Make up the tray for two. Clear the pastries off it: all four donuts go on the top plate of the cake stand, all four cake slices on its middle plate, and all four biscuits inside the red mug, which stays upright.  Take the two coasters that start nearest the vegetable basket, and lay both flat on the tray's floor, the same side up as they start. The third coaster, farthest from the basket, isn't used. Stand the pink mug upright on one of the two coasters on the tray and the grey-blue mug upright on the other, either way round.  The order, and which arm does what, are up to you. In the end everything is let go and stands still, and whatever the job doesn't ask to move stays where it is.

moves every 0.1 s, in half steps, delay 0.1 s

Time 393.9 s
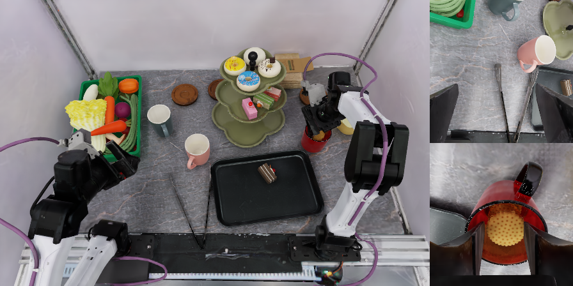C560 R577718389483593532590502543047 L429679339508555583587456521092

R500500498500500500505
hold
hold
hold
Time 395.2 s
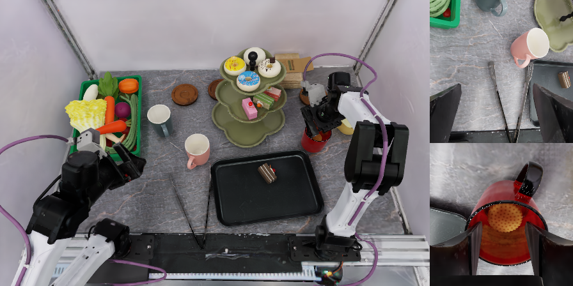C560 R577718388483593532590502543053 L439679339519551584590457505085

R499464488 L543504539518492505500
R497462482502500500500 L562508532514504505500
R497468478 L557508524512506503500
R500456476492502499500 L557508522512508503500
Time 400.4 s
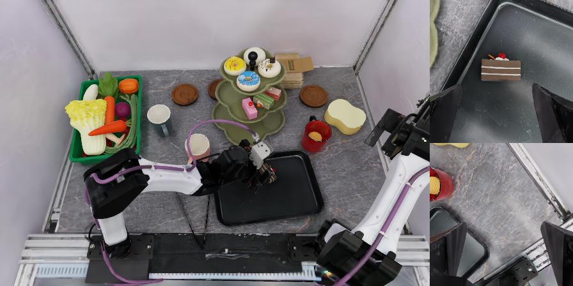C560 R611674345537576553581501441092 L529715352574548547554500416084

R500496502
hold
hold
hold
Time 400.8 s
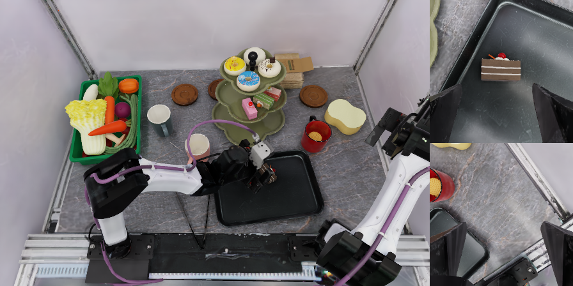C560 R611673345538575554581501441092 L529715352574548547554500416084

L520520507502506500500
L539536513502510500500
L543536515502512500500
L541530519502508496500
L533512518505506492500
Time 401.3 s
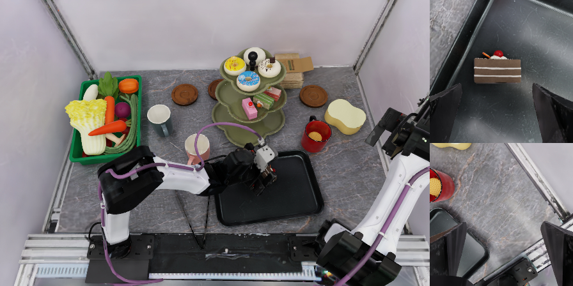C560 R611673345538575554581501441092 L531723352573553544552500414084

L533500518507502488500
L529504518507502490500
L525502518507502492500
L525498520507502492500
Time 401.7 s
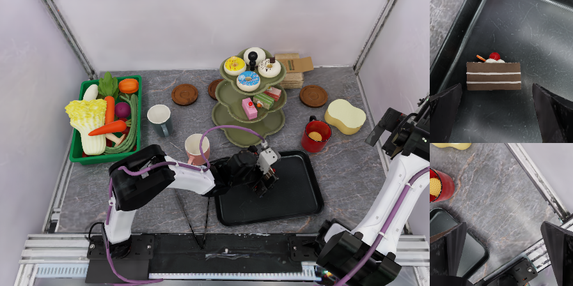C560 R611673345538575554581501441092 L534729352573553543550500414084

L525494520507502492500
L523494518507502492500
L521496517507500492500
L517498515505500492500
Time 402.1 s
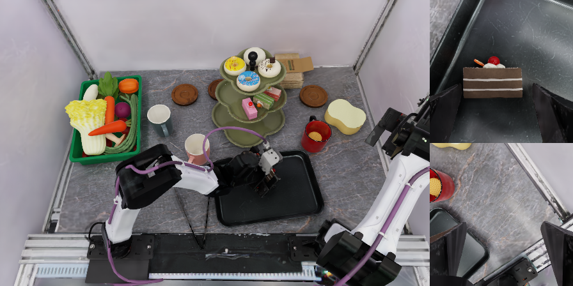C560 R611673345538575554581501441092 L536731353574552543550500413084

L515496515505500492500
L511496513504500494500
L509496511
L507496511
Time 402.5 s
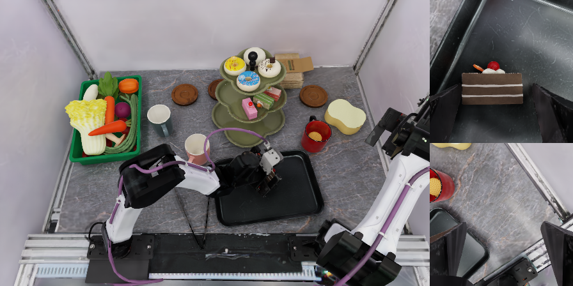C560 R611673345538575554581501441092 L537731354575550543550500413084

L505496508
L505496508
L503496508
L503496508
L502496506
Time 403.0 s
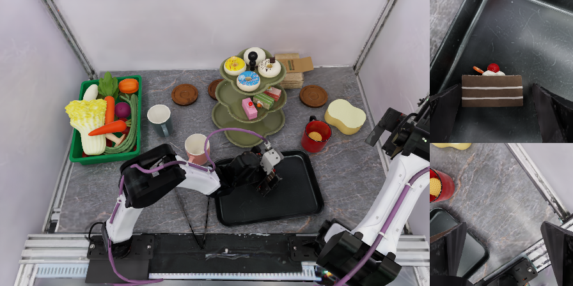C560 R611673345538575554581501441092 L538731354575549544550500413084

L502496506
L502496506
L500496506
L500496504
L500496502
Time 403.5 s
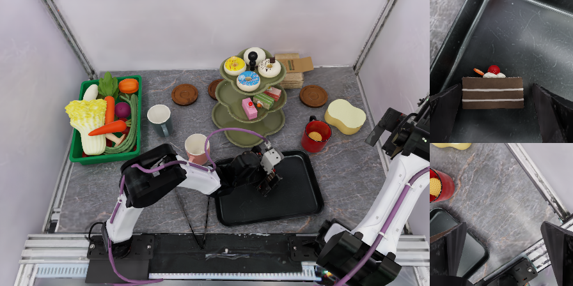C560 R611673345538575554581501441092 L538731355575549544550500413084

hold
hold
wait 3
L500498500500500498462
L500498500500500498462
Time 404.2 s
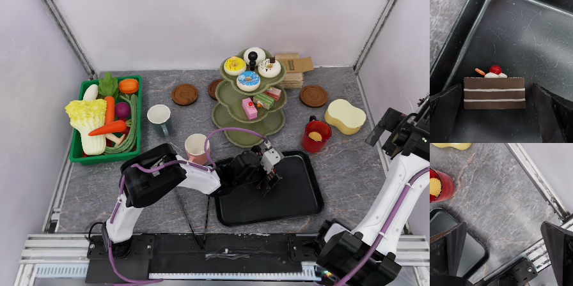C560 R611673345538575554581501441092 L538731355575549544550501413079

L500498500500500500473
L500500500500500500485
L498500500500500500485
L498500500500500500486
L498490500
L498478500
L494464498498500502490
L490452495498500506490
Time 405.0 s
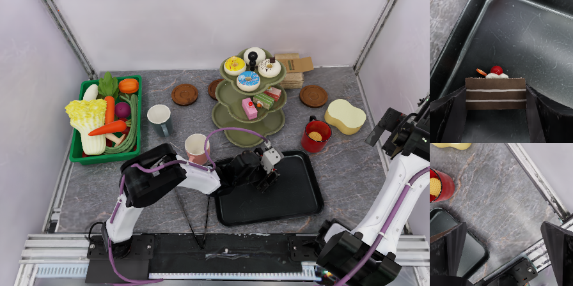C560 R611673345538575554581501441092 L538731355575549544550500413061

L496414500498500502490
L508380505502500496490
L510396505
L504432502
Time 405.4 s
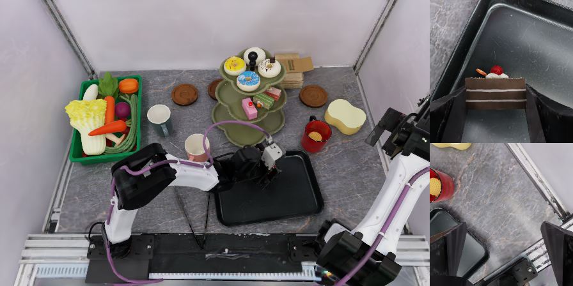C560 R611673345538575554581501441092 L539721355576549544550500413061

L492478495
L488504493495500508490
L490504495496500506490
L492498495
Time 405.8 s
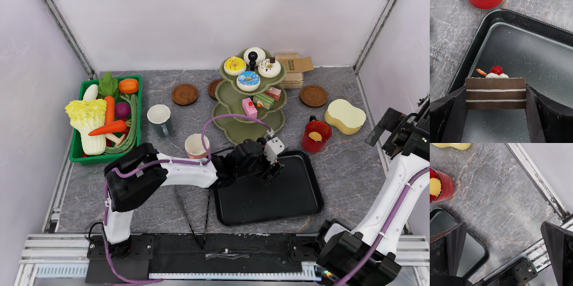C560 R611673345538575554581501441092 L539716356576548544550500413061

L494496498
L498490500
L500486500
L502484502
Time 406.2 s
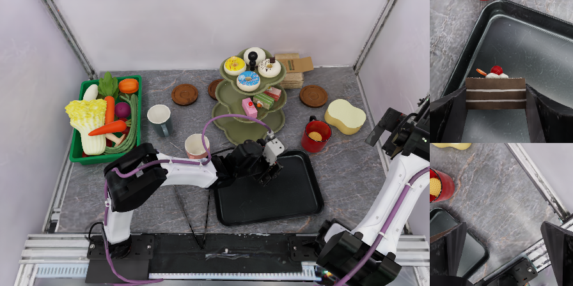C560 R611673345538575554581501441092 L538717355575550543550500413061

L502486502
L502492502
L502498502
hold
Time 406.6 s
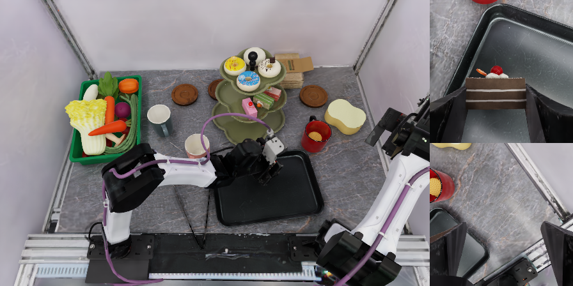C560 R611673345538575554581501441092 L538715355576549543550500413061

hold
L470474504500504500490
L437450508500506500490
L409424514502506498490
L393418513502508498490
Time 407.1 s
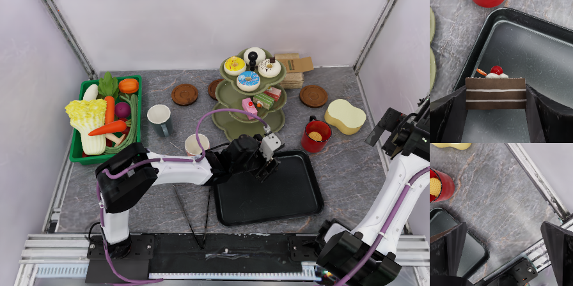C560 R611673345538575554581501441092 L532707358577546544550499413061

L395432517502510500490
L396456519500512504490
L408486524498512506490
L418504525498512504490
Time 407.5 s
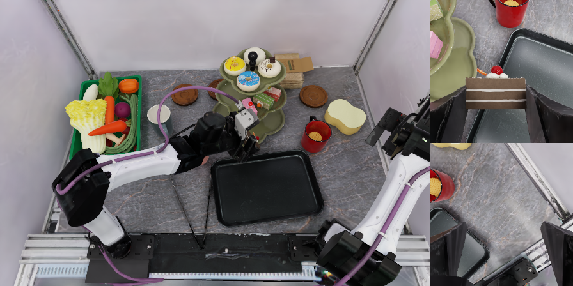C560 R611673345538575554581501441092 L517688366581537546550500413061

L432514522498514504490
L438520526498514502490
L440516532500512500490
L441514536500512498490
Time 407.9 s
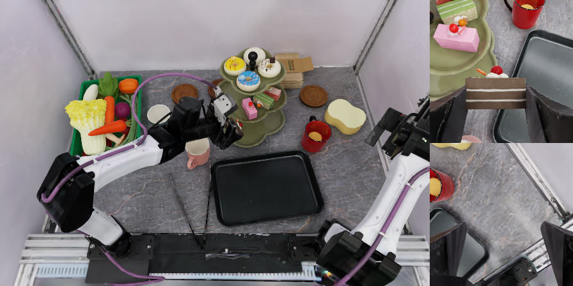C560 R611673345538575554581501441092 L506684374582534546549500413061

L443514540500510498490
L445514542500510496490
L449510547502510496490
L470512532502510496490
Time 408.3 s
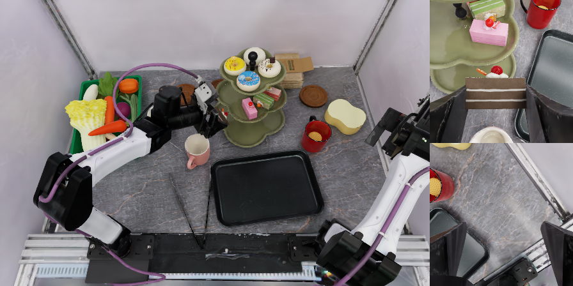C560 R611673345538575554581501441092 L495682383583531547550499413061

L473512538502508496490
L473512546502506496490
L462512564502502496490
L464512558
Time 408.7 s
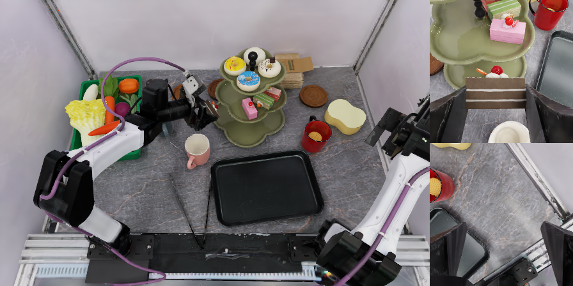C560 R611673345538575554581501441092 L488681390583527548551499414061

L480516555502502498490
L497518548
L503522548500506498490
L501524542
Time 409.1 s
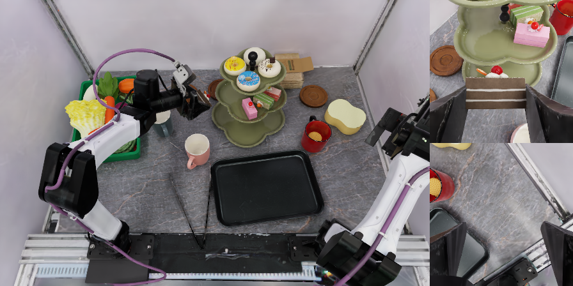C560 R611673345538575554581501441092 L484680398583525550552499414061

L510528531
L521528521
L527528516
L529530514
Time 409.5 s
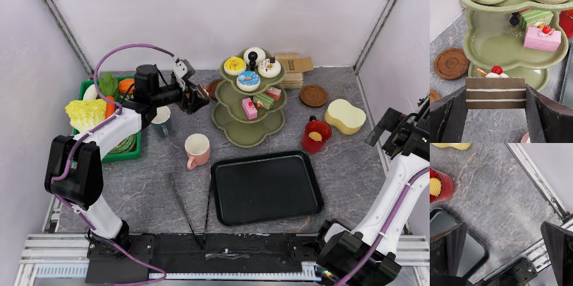C560 R611673345538575554581501441092 L484680402583524550552499415061

L529530512
L531530512
L535530510
L530530508
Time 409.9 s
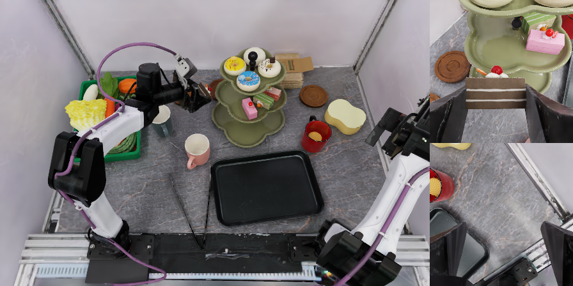C560 R611673345538575554581501441092 L485681404584524550551500414061

L524530508
L518530505
L516528507
L516528505
L516530505
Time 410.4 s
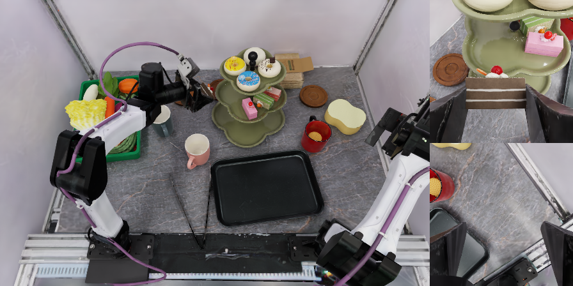C560 R611673345538575554581501441092 L487681404584524549550500414061

L514528505
L508518503
L502504502
L500494502
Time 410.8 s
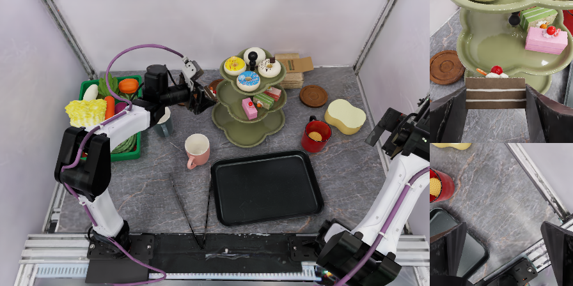C560 R611673345538575554581501441092 L488685405584526548550498414061

L500494500
L500494500
L500496498
hold
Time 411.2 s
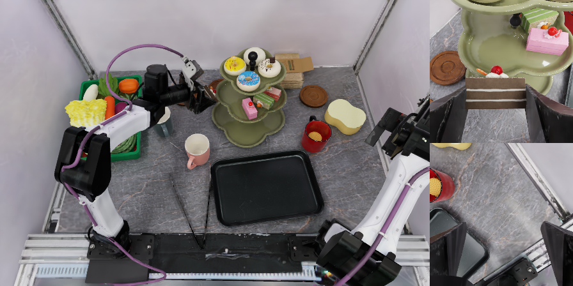C560 R611673345538575554581501441092 L488685405584526548550499414061

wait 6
L521504511495508508490
L542510525489516515490
L563510540491516515490
L564534536489514513490
L545558515485510513490
